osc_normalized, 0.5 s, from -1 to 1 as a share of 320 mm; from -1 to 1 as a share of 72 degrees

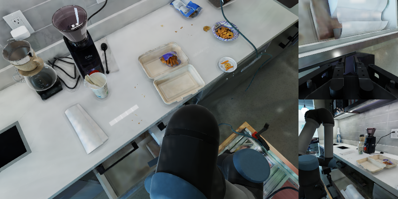R 180 156 -197, 3 -50 -86, -22 -85 49, 18. Camera 159 336 841, 34 -29 -90, -64 -77 0

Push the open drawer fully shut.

[0.073, -0.003, -0.003, 0.001, -0.052, 0.012, 0.58]
